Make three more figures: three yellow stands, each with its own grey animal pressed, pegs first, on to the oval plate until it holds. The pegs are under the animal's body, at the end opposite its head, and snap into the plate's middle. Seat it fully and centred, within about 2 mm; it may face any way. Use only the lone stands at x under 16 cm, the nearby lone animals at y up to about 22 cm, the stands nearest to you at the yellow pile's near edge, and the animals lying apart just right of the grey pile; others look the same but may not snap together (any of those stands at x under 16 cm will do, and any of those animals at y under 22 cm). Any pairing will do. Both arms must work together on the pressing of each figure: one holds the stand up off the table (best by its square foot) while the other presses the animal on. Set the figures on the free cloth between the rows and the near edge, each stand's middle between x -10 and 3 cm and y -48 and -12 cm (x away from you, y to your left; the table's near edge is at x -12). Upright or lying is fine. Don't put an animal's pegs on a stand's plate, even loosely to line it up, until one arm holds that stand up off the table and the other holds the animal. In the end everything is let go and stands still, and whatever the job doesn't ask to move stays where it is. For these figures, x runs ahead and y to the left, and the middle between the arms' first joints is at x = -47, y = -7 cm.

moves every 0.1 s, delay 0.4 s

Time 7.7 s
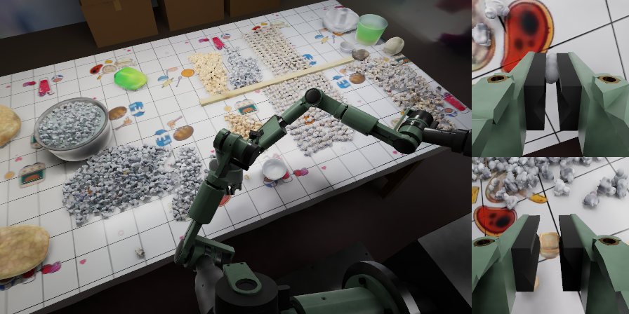C555 R508728408431567473497535594013e631676387 L499729376507598518600493497007e470698306

R516496499469522490490 L508488505525513491494
R516496498469521490490 L509489505525512491494
R516497498469521490490 L509489506525512491494
R516497498469521490490 L509489506525513491494
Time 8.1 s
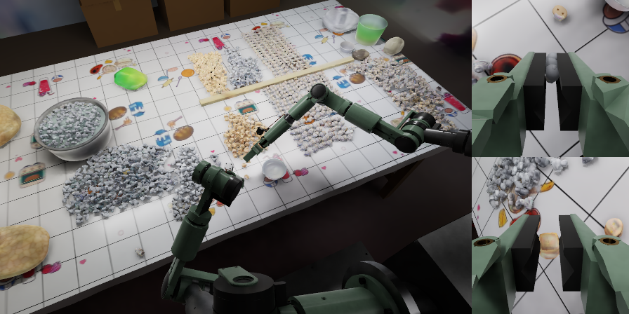C555 R514726407430563465533571562013e634678388 L504721380528582549595486471007e464705285

R517497498469521490490 L513494511523513490493
R516496497469522490490 L517497517523512490493
R511497495469522490490 L516501518517508492493e515507497
R506497492469521491490e511519483 L515505517510505494493
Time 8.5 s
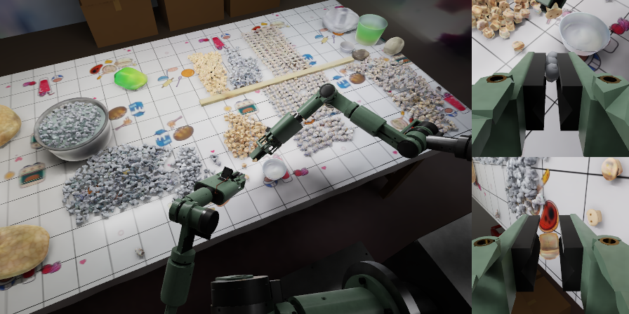C555 R521724406427556460557582509013e638684386 L508715383549554568584491447007e465710262

R499497491474517493490e508514486 L512503513506504497493
R495498490480514494490 L507501508504502498493
R496499494490507496490 L503500504
R499500497
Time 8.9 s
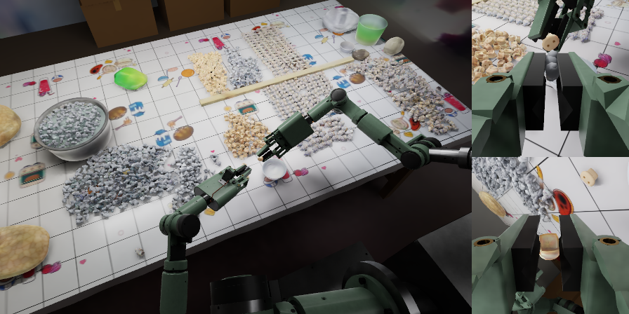C555 R526722404421547460562563452013e642691380 L515715390563530571575499434007e469712255

hold
hold
hold
L504503500497501502493
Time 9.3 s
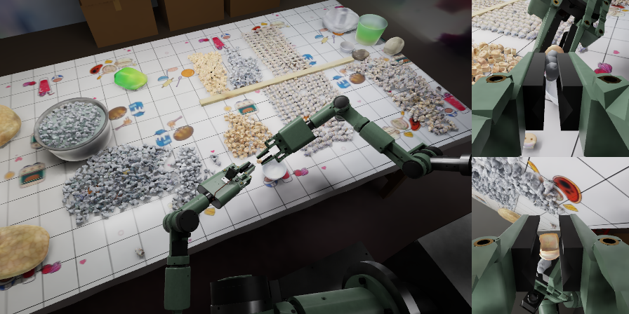C555 R525722401419545461558549435013e643694376 L517716392565526571574500432007e471713258

L507507500495502503493
L512508509497501502493
L515507518
L513505515
L509503510
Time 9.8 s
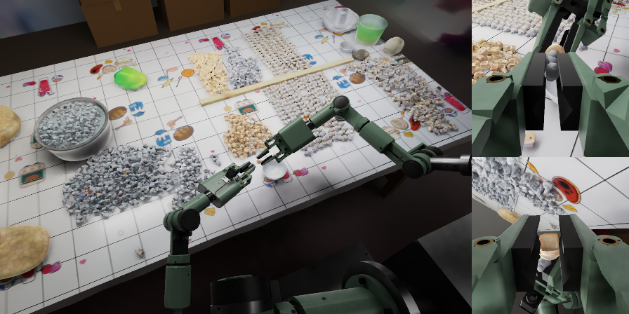C555 R525722401419545461558549435013e643694376 L517717392565529570574498432007e471713259

L506503506
L504502505
L502501503
L502500501
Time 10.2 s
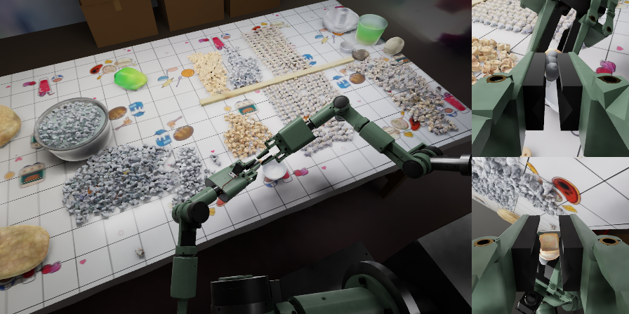C555 R525722401419545462558549435013e643694376 L522719397565531569573499432007e473713264

hold
hold
hold
hold
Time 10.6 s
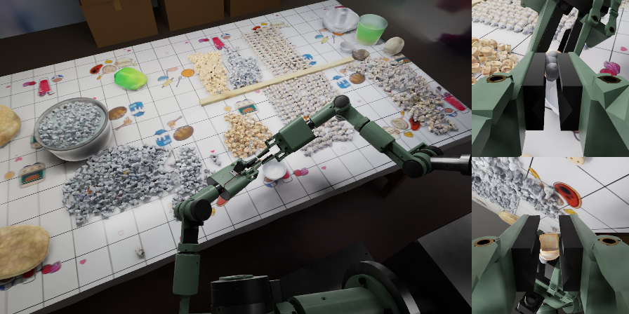C555 R525723403419546463558549435013e643694376 L523720399565531570573499432007e474714265

L502500501
L502500501
hold
hold
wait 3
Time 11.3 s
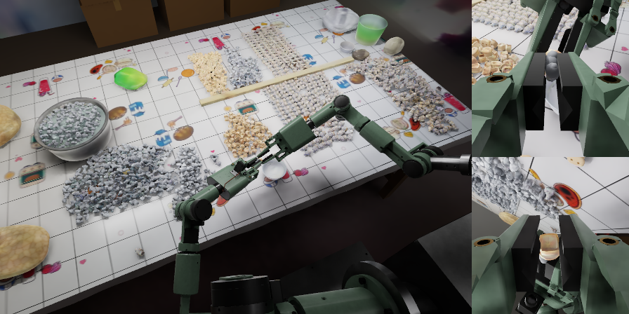C555 R525723403419546463558549435012e643694376 L523720399565531570574499432007e474714265

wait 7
L500500499
L500500498
L499499498500500500519
L498499497500500500519
Re506503505 L499499498500500500517
Re508503507 L498500498500500500506
R506504507 L497499496
R511505513 L496498495
R530507518500499497490 L491497490
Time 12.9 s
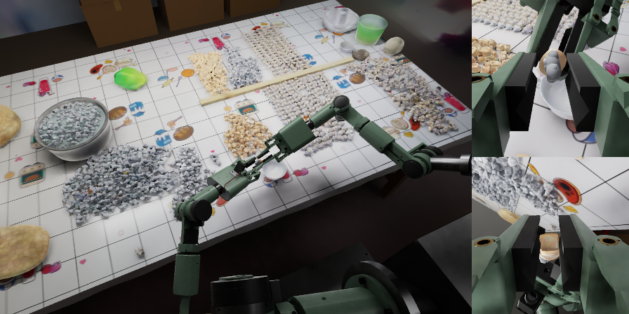C555 R525722401419545461558549435012e643694376 L523720399565531570573499432022e474714265

R546509520501497493490 L487496486
R557508518503496488490 L479498484495500504500
R564506512503494485490 L472501483491499508500
R566506510503493485490 L468506489487498513505
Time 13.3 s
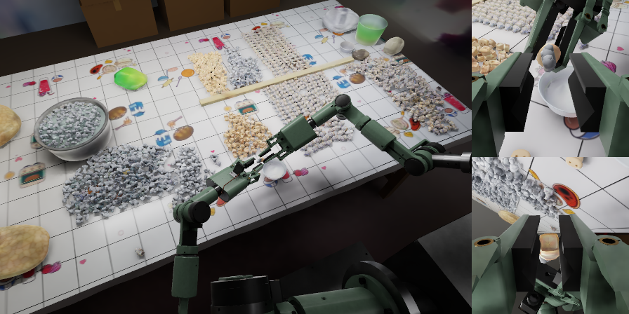C555 R530723406420546461560549436012e648695381 L521719396565531569573498432024e472713263

R566506510503493485490 L469511494483498515505
R566506509503493485490 L468510498483498516500
R565507509503493484490 L468510498483498516500
R565507509503494484490 L469510498483498517500
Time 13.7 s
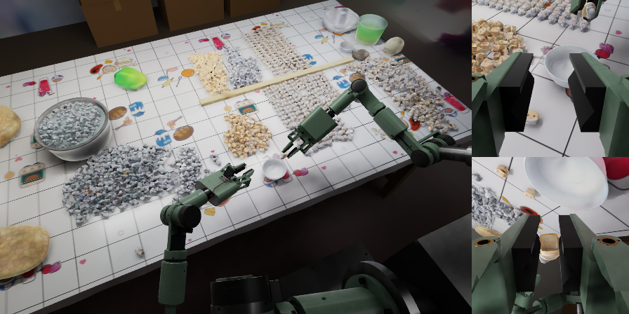C555 R556726411434562457573538443012e657695389 L511720389560546565575496434025e463709264

R565506510504494485490 L469510498483498516500
R566506509503493485490 L472513499485498514500
R566507509503493484490 L475516500486499513500e497484535
R554520508503494487490 L485519499491499508500e503494520
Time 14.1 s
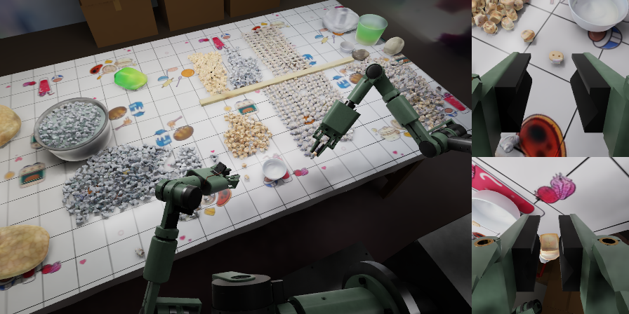C555 R584728414454576454585522452012e666693397 L498725388544574551577497437027e452700277

R542533506502496490490 L493519501496499504500
R524535502501498494490 L498518499
R508531499 L499514500
R502522498 L500510500
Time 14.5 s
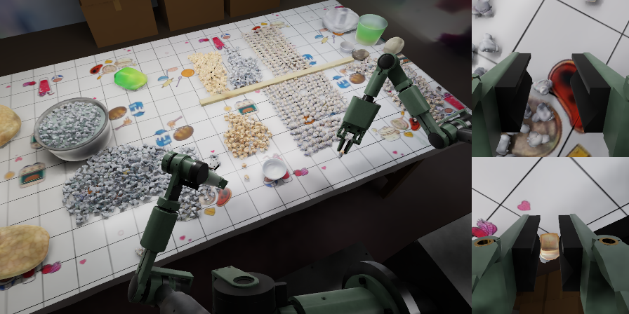C555 R609732418475586455592506461012e674692403 L488731388529589536579500439027e448693290

R502515499 L500507500
R502508499500500500519 L500503500
R502504499500500500519
R501502499500500499517e499500499
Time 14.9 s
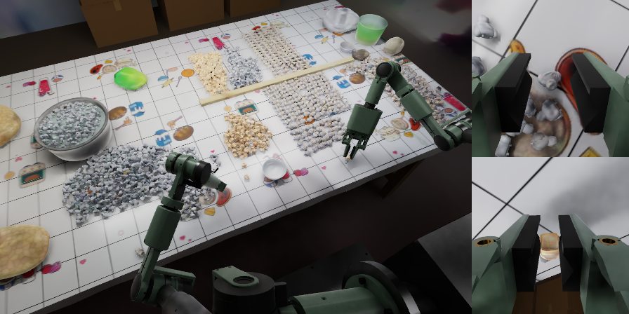C555 R615744419480587455593501462012e679694402 L487738387527590535579499439027e449694290

R501502499500499499506e498500499
R501502498
R501502499
hold
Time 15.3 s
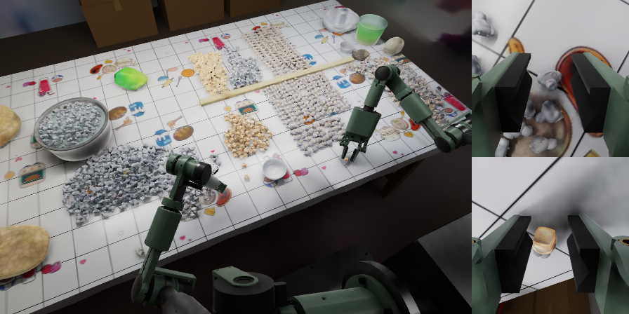C555 R615745419480587455592501462027e679694401 L487739387527590534579499439027e449694289

hold
hold
hold
hold
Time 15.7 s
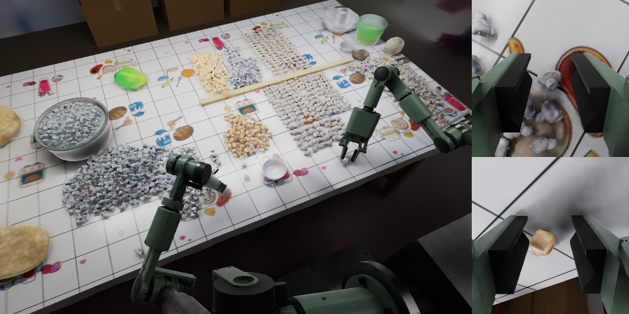C555 R615746419481587455593501463029e678695401 L487739387527590534579499439027e449694289

R500492500501499501500
R500484500502498501500
R495468501506494502500
R490454502510491504500
R468465505518483507494
R449482508524477509494
R439492509526475510495
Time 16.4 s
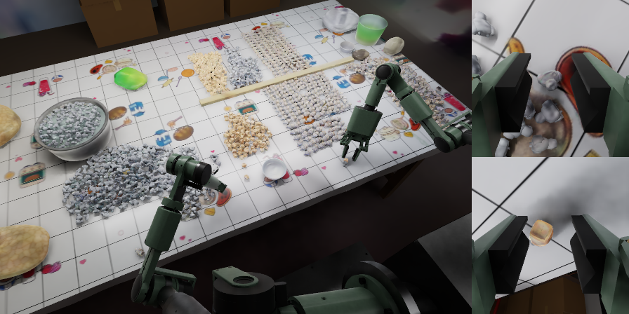C555 R615739419482589458594504467029e677693402 L487739387527590534579499439027e449694289

R438497509526475510500
R438499509526475509500
R438499509527475509500e479502488
R438499509526476510500e484506486
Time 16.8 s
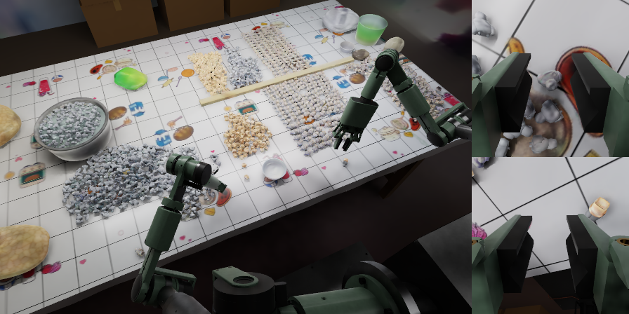C555 R597729422480596481598521500022e669690403 L487739387527590534579499439027e449694289

R438500508526476510500
R440500509526475510500
R439500509526475510500
R441501509525477509500e496508488
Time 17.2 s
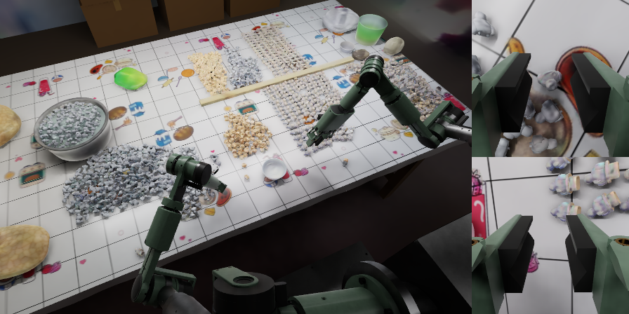C555 R570729426467594510586525545022e661689401 L487739387527590534579499439027e449694289

R443502509524477509500e496509488
R463514505515485506500
R482525502507493503500
R493522500503497501500
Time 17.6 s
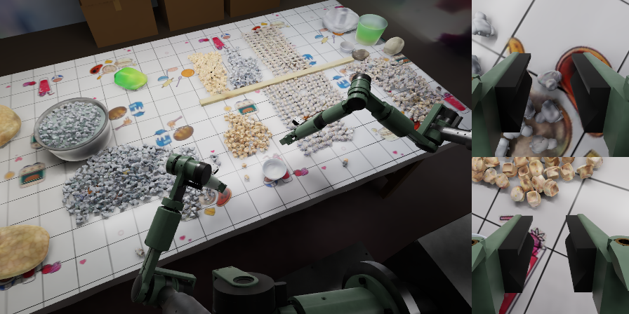C555 R544728431447580530559509580022e660692397 L487739387527590534579499439027e449694289

R498514500
R500506500
hold
hold
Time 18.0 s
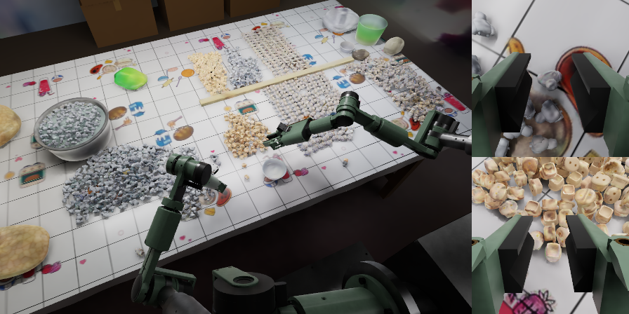C555 R534736433439572532546499589022e660695394 L487739387527590534579499439027e449694289

hold
R503503506500504500509
R505506512500508500509
R506509513500509500507
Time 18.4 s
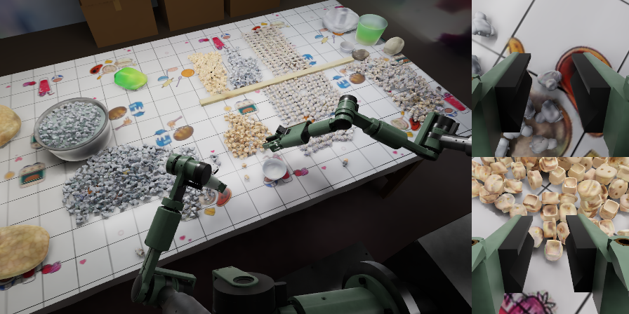C555 R534737433439572533546499589022e660696393 L487739387527590534579499439027e449694289

R506512513500509500500
R503512507500506500500
R500510500
R506505497
R512501498
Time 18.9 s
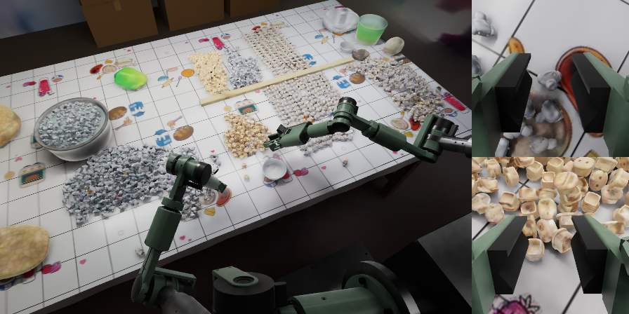C555 R536741439443572540557499582030e659697391 L487739387527590534579499439027e449694289

R513501497
R512500496
R506492496
R501484498
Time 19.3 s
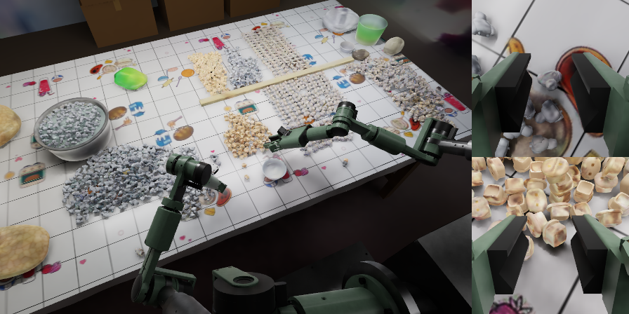C555 R538743438443571541558499581030e660698389 L487739387527590534579499439027e449694289

R492483492497500495494
R485484486494500491494
R486496488495499494495e470487495
R493510494498499497500e487499491
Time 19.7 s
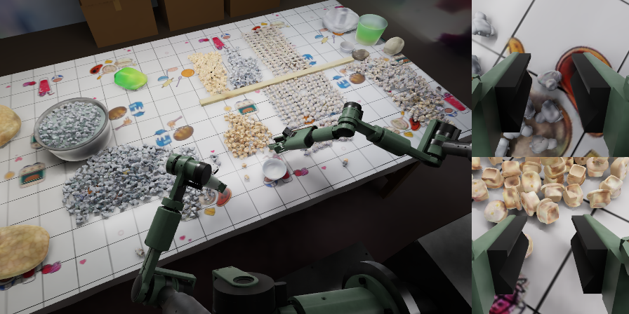C555 R542741436444572541558499581030e661698389 L487739387527590534579499439027e449694289

R498510496
R499503499
hold
hold
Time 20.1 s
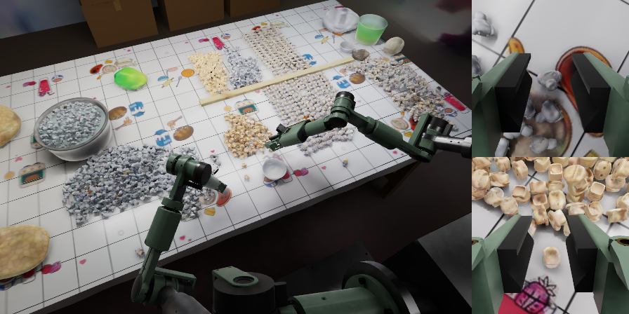C555 R537739433451579536558499581023e652694390 L487739387527590534579499439027e449694289

hold
R502503501 L500504500
R503506502499499500500 L500508500
R503508501499497500500 L500512499
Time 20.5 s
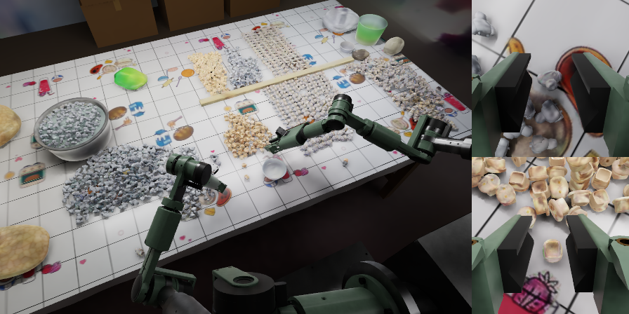C555 R537740432451580536558499581023e652694389 L487739387527590534579499439027e449695289

R502509501500496500500 L500514499
R501508501500496500500 L500513500
R501507501 L500511500501500500500
R501504501 L500506500
L500502499
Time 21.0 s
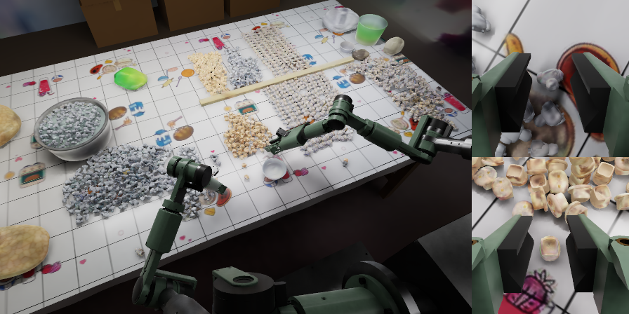C555 R538743433450580534555499584023e654695389 L487743387527590535579499439027e450696288

hold
hold
R500500500500499500477 L500500500500500500473
R500500500500500501477 L500500500500500500473
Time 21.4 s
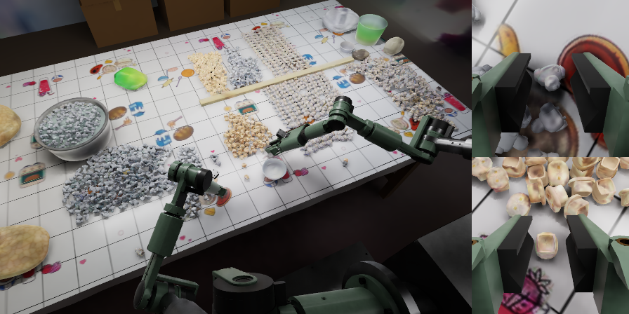C555 R538744433449580533553499585023e655695389 L487746387527590535579500439027e451697286

R500500500500500501487 L499500500500500500482
R501500499500500500489 L500500500500500500484
R500499500500500500489 L500500500500500500484
R500500500500500500489 L500500500500500500484
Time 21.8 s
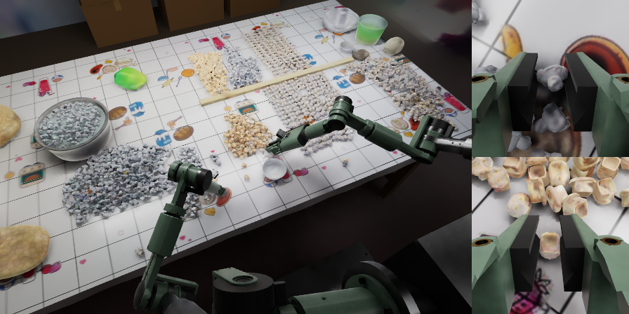C555 R538744433448579532553500585012e655695390 L487746387527589536579500439017e451697286

hold
hold
hold
hold
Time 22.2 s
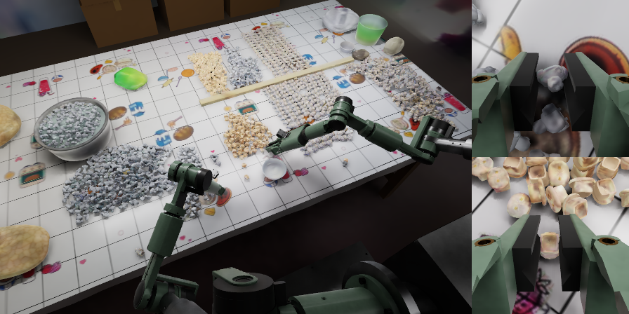C555 R538744433448579532553500585012e655695390 L487746387527589536579500439017e451697286

R500492500498500500490 L500497500
R500484500497501500490 L500492500
R498469497490504503490 L500483500501501500490
R496456494483506505490 L500477500
R494465489475509507490 L504469500505502498490
R491480482468512508490e485492496 L509463500508503496490
R491489479466512508490e487497491 L517466498513505494490
R490492476465512509490 L526468497517507492490
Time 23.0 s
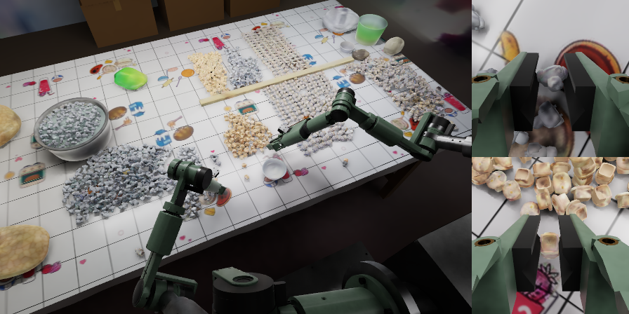C555 R538733431447582523557514581012e652692391 L488740387527589535579500438017e450696286

R491495477465513509490 L531474495519508491490
R490494477466512509490 L533477495521509490490
R491494476466512508490 L534481496521509490490
R491494477466512508490 L533482499520508490490
